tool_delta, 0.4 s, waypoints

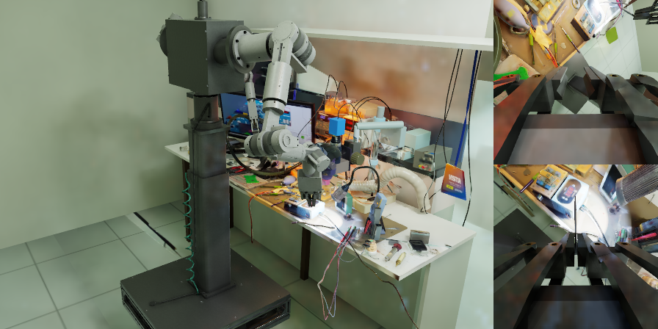R 270 765 1636, 16 84 52, 98 -7 -20, 4. L 52 638 2064, 13 87 -47, -7 -47 -88, 26. Base. Camera 907, 0 34 94, 100 0 0

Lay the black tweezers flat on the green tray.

R500500500500500500496 L490492514506498508499 B500500500
